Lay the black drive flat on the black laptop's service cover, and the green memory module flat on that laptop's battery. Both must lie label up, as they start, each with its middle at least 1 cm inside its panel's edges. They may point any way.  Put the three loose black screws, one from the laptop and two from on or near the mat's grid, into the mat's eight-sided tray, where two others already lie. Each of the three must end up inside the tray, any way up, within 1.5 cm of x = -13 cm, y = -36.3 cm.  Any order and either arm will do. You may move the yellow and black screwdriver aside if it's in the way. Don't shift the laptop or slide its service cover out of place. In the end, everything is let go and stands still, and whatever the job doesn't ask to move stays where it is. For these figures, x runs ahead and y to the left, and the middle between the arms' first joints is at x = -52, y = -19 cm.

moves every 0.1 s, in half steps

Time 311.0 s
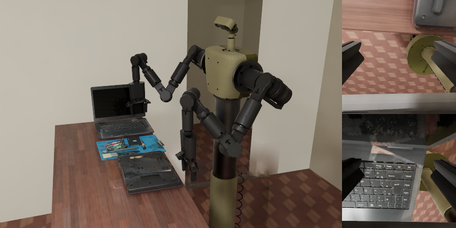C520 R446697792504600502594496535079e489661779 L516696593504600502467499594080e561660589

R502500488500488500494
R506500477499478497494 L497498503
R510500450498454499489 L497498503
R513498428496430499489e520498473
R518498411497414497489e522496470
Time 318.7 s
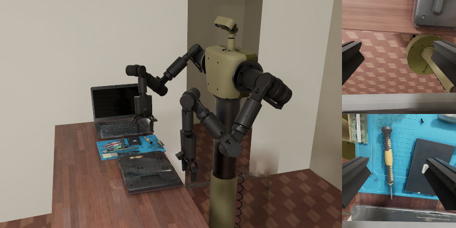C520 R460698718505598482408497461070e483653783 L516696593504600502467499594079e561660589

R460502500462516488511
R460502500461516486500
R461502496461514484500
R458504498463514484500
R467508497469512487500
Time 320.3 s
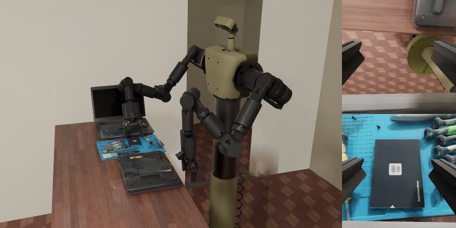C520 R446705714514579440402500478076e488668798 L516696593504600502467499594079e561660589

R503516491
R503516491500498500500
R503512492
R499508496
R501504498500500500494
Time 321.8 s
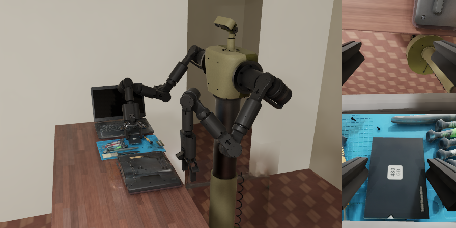C520 R446705713514579440403500477069e488667797 L516696593504600502467499594079e561660589

R500482500
R500494500
hold
hold
R501486498
R501474496
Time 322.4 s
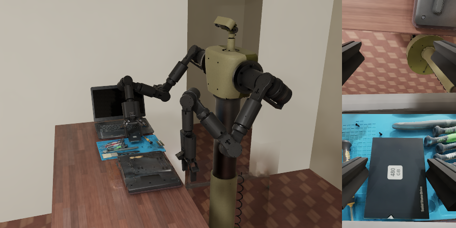C520 R447702712514579440403500477069e487666795 L516696593504600502467499594079e561660589

R512468466500502500500
R524466434500504500500
R537468403499504502500
R545474389499506502500
R548480385500508500500
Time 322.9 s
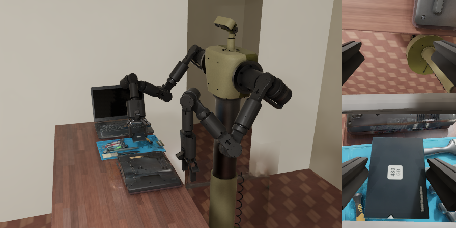C520 R455694691512579440402501482069e490662782 L516696593504600502467499594079e561660589

R547484383500508500500
R549488377499506502500
R548494379499506502500
R550496380500508500500
R550496380500508500500
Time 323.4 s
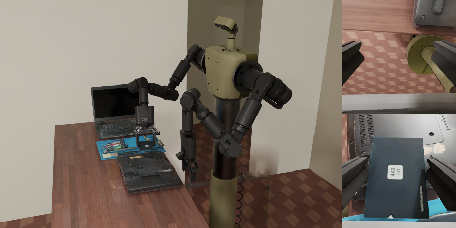C520 R468693659507579439400501490069e499654764 L516696593504600502467499594079e561660589

R549496384497506501500e512448449
R545496387497506501500e500438458
R531508415
R520518444499504502500
R510528472
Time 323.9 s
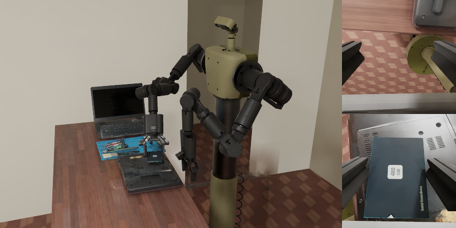C520 R477695636504579438400501495069e499641754 L516696593504600502467499594079e561660589

R500536494
R500530500e492500505
R500516500e487494506
R498506499500500500514
R500500500500500500510
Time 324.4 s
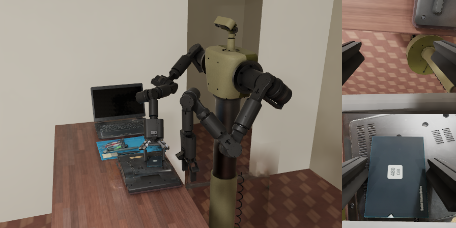C520 R478700636503579438400500495071e498641755 L516696593504600502467499594079e561660589

R500500500500500500508
hold
hold
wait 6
R500486500
R500474500
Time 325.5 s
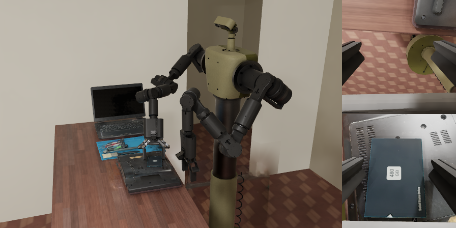C520 R477699636503578438400500495075e497640756 L516696593504600502467499594079e561660589

R498462523506490506494
R496454547512480513494
R488472587522462521494
R485496618530448528489e449468530
R483498624531444526489e450466533
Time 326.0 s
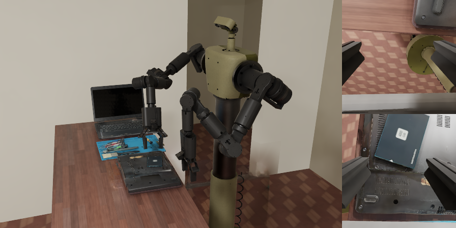C520 R475692656506589455409487462062e489634760 L516696593504600502467499594079e561660589

R481502627532442522489
R483504624530440517489
R486508627531438513489
R484516622528442510489
R486526616525444507489
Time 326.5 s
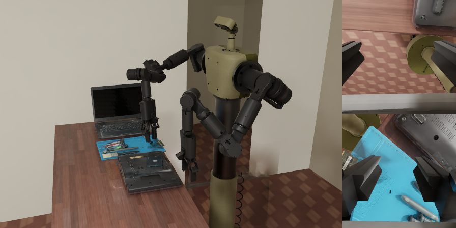C520 R471695689509599485448492415041e481628766 L516696593504600502467499594079e561660589

R492536582520460503489
R497540550515474501490
R503536516506486500500
R507534492
R508524490
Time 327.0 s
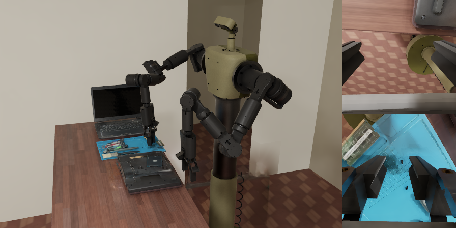C520 R471704698510599496464500407029e480630768 L516696593504600502467499594079e561660589

R504514495
R501506498
hold
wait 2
R504508495500500500495
R505516491500500500495
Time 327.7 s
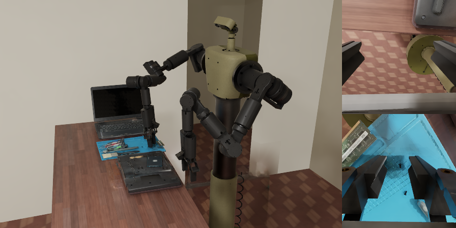C520 R472706697510599496464500407026e481630767 L516696593504600502467499594079e561660589

R506516494500500500495
R504512495500500500495
R501508496500500500495
R500502500500500500495
R500500500500500500495
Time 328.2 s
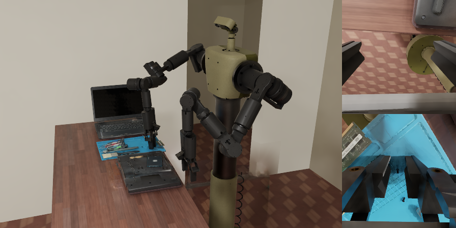C520 R472708696510599496464500407017e482631766 L516696593504600502467499594079e561660589

R502500501501500498495
R502500501501500498495
R500500500500500500495
R500500500500500500495
R500500500500500500495
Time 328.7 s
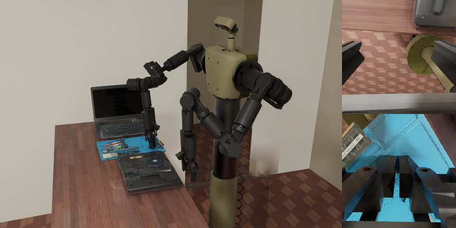C520 R472708696511599496464500407004e482631766 L516696593504600502467499594079e561660589

R500500500500500500496
hold
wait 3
R500490500500500500509
R500482500
R500466511
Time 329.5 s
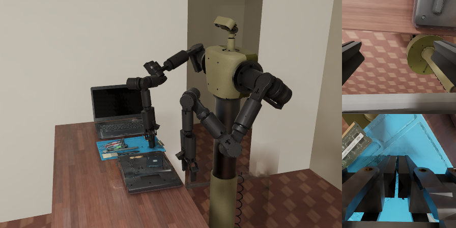C520 R473706696510599496464500407003e482630766 L516696593504600502467499594079e561660589

R498452518
R497466520
R496484522
R500494513
R499500504
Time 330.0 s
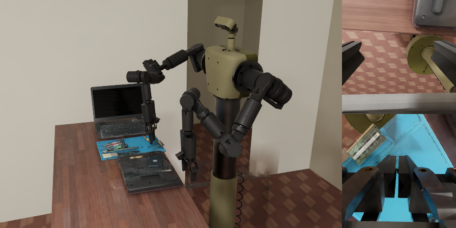C520 R472699699510599495464499407003e478630770 L516696593504600502467499594079e561660589

hold
hold
R502498511
R502498524499500497500
R501500551498500493500
R501500575497500490500
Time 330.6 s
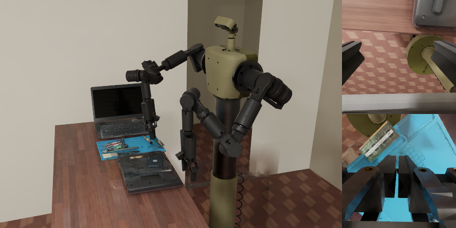C520 R473699707513599494465499407003e475633778 L516696593504600502467499594079e561660589

R501502598496502488500
R500500613495502485500
R500512600496500488500
R498526589497500490500
R499532551498500493500e508538548
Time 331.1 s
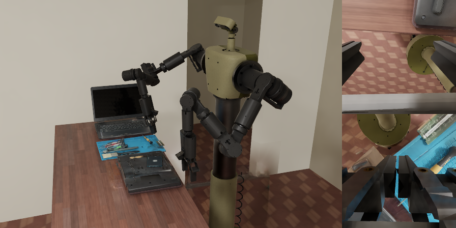C520 R473702732524597491464500407003e470643801 L516696593504600502467499594079e561660589

R500532517e514532516
R501524504
R499514502
R500506500500500500514
R500502500500500500514
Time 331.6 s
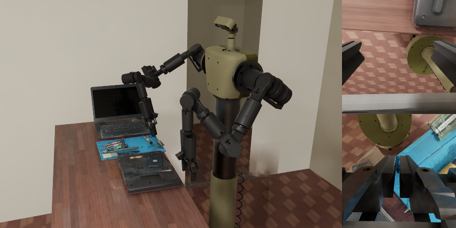C520 R473706733525596491464500407005e472647803 L516696593504600502467499594079e561660589

R500502500500500500511
hold
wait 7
R500488500
R500474500
R496460477501504503515
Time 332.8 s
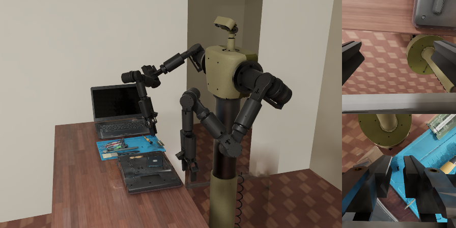C520 R473704733524597491463501407016e472645801 L516696593504600502467499594079e561660589

R487450453504508508515
R479470418507512511511
R472490390507516515500
R474498389505516515500
R475498397504514512500
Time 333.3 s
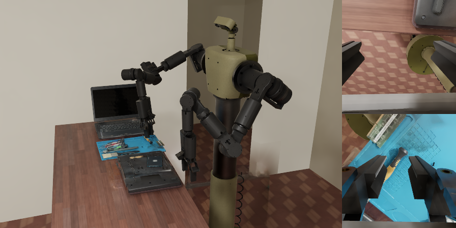C520 R467699709513599494451501413028e474634780 L516696593504600502467499594079e561660589

R480512427503508510500
R478524454502504505500
R484526473
R489526483e512504483
R491518490
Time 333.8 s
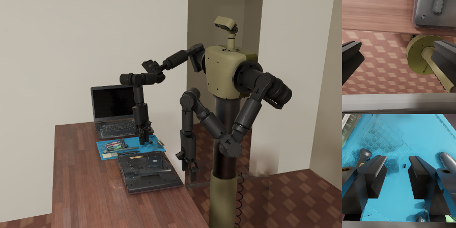C520 R461704700510599495448500414028e479629768 L516696593504600502467499594079e561660589

R495512496
R499506497
hold
hold
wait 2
R498508495500500500495
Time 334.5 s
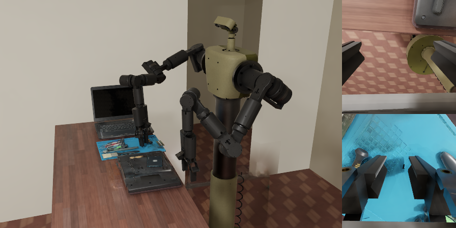C520 R461706699510599495448501414028e480629767 L516696593504600502467499594079e561660589

R495516490500500500495
R495514490500500500495
R496510494500500500495
R499504497500502500495
R501502498499500502495
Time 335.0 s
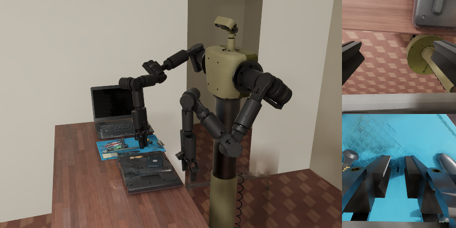C520 R460708697510599495448500415018e481628765 L516696593504600502467499594079e561660589

R500500500500500500495
R499500502500500500495
R500500500500500500495
R500500500500500500495
R500500500500500500495
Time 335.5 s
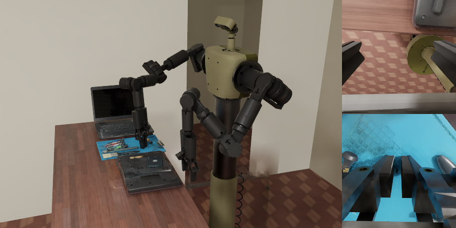C520 R460708697510599494448500414006e482628765 L516696593504600502467499594079e561660589

R500500500500500500495
hold
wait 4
R500490500
R500480500
R501466509
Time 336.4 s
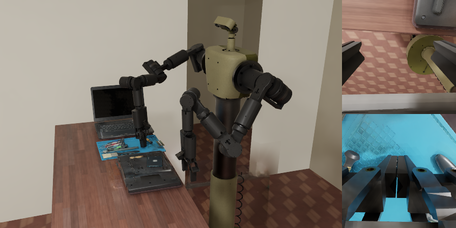C520 R461706697509599494448500414001e481628766 L516696593504600502467499594079e561660589

R505452517
R503466520
R503484520
R502496513
R501500504
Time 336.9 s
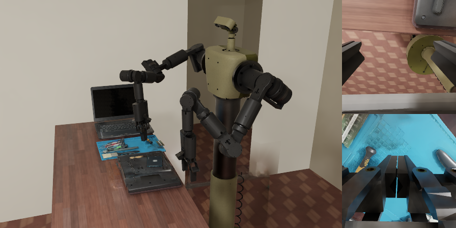C520 R461699701509599494448500414001e478629770 L516696593504600502467499594079e561660589

hold
hold
R503500514499500497500
R506500525
R513500553496500494500
R519500577493500489500
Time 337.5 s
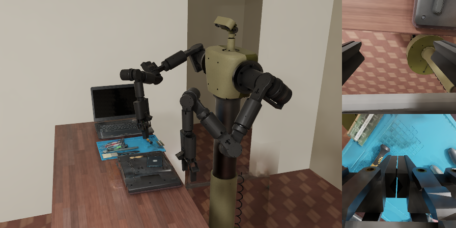C520 R463699709512599491449499414001e475634779 L516696593504600502467499594079e561660589

R522504604494502487500
R527500614492502487500
R520510597493500489500
R515518571496500492500
R508530537e511534534
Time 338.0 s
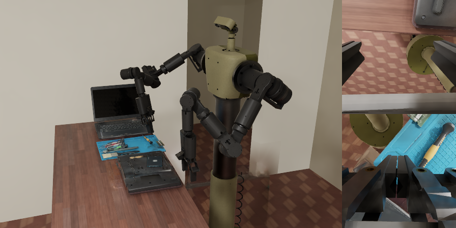C520 R468701732521597487448500415001e472646802 L516696593504600502467499594079e561660589

R503538510e516530510
R502528501
R502516501
R500506500498500499516
R500502500500500500516
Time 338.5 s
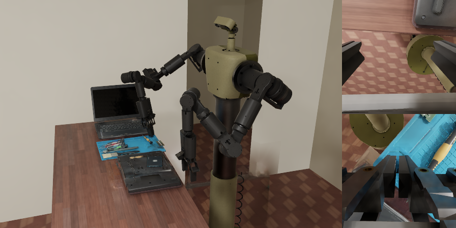C520 R469706733522597486448500415008e474650804 L516696593504600502467499594079e561660589

R500500500500500500513
hold
hold
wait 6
R500488500 L497488503500502500494
R499476502 L494476506500504500494
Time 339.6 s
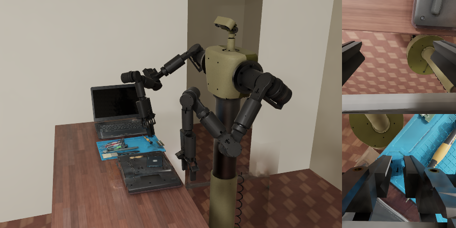C520 R469705732522597486448500415015e473650804 L516695593503600502467499594076e559659589

R491458520504510501540 L466480530503522503489
R479442539509520503540 L440490555505542504489e471460487
R461450573514536507540 L420496575507554505489e460452492
R450462597517548512533 L411498582506560506489
R448468609519552513521 L404496589505562508489
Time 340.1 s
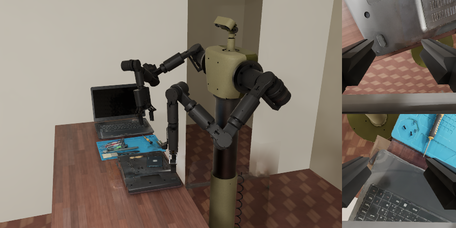C520 R461693749513599492424505435070e470645811 L498693610502600505512494599054e549649591

R447470611516552514512 L402496588505562508489
R453474594512546513500 L405498587505562508489
R460476581510540512500e497492544 L404498589505562510489
R474484554505526508500 L404496589505560510489
R483490534504516506500 L404496589505562510492
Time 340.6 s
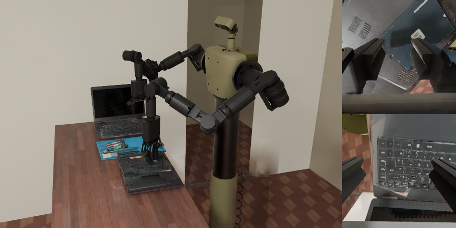C520 R451687769501600499406501465076e468642822 L472694633499599511567493574032e535634605

R493496514501508503500 L404496589504562512500
R499498504 L403496590504560512500
Re495484513 L413496581504554512500
Re495482513 L423492572504546512500
L463504548502526507500
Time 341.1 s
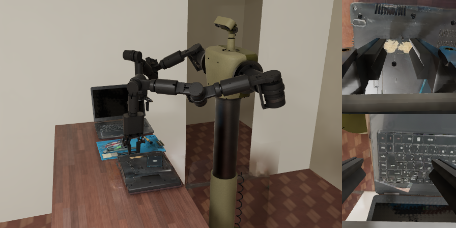C520 R450687771500600499405500468076e468640825 L450693653494599516595501532030e525610629

L492514527499510502500
L505520510
L505514504
Re497486509 L502506501
Re497486508
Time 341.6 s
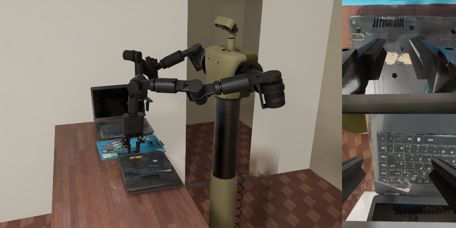C520 R450687771500600499405500468076e468640826 L451696656495599516596501529030e525608633

hold
hold
hold
L500510500500500500494
L502518501500500500494
L504518501500500500492
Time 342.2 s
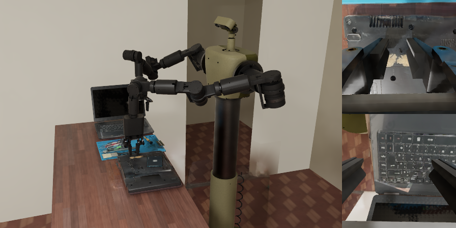C520 R450687771500600499405500468076e468639826 L451698656495599516596500529023e525609632

L506512502
L504508499
L503506497
hold
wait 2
L503502499
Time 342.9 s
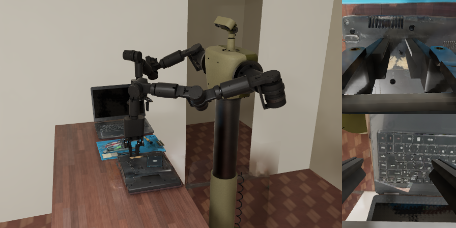C520 R450687771500600499405500468076e468639826 L451699657494598517596501529020e525614629

L503504497
L504506495500500500495
L501502498500500500495
L501502498500500500495
L502500501500500500495
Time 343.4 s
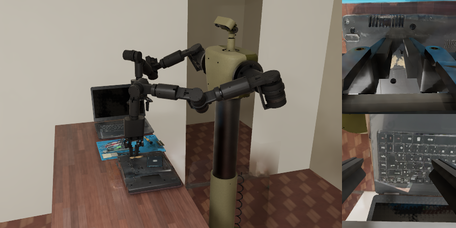C520 R450687771500600499405500468076e468639826 L451700656493598516596502528014e525615627

L503502499501500498495
L500500500501500498495e500492506
L501498503500500500495
L502500501498500499495e500504494
hold
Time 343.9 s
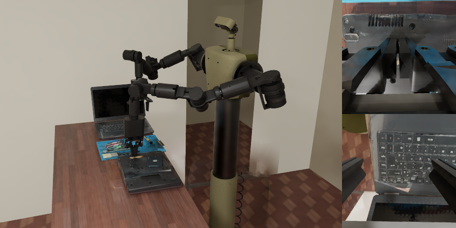C520 R450687771500600499405500468076e468639826 L451700656494598516596501529003e525615628

Le500502494
Le502506490
L500490500500500500509e500500489
L500480500e500494489
L502464507e499490491
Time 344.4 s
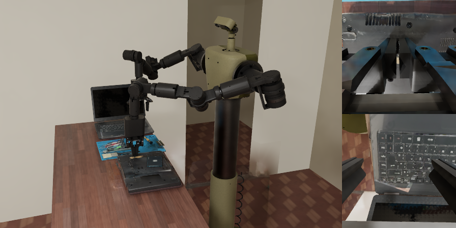C520 R450687771500600499405500468076e468639826 L452698656495599516596500529003e525614628

L504452518
L503466520e499490497
L503484520
L502492513
hold
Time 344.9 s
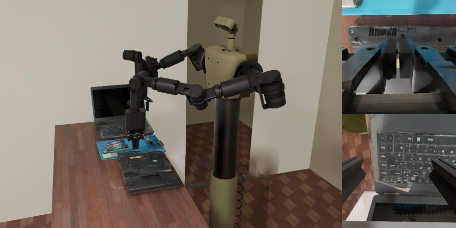C520 R450687771500600499405500468076e468639826 L453692660495599516596501529003e525612628

hold
hold
hold
hold
hold
L503502514504500501500
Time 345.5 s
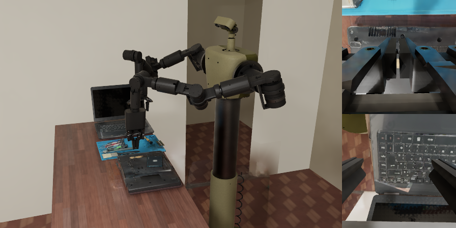C520 R450687771500600499405500468076e468639826 L453691661494598516596501529003e525613628

L506504530506500502500
L514508567511500504500
L522512597516500504500
L529516619519502505500
L531516632523502506500
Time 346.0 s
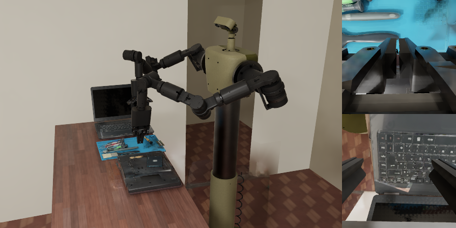C520 R450687771500600499405500468076e468639826 L458693683490595529596500530003e527626627

L531518632523502506500
L531516637523500506500
L533516638523500508500
L532516635523502508500
L529518625521502506500
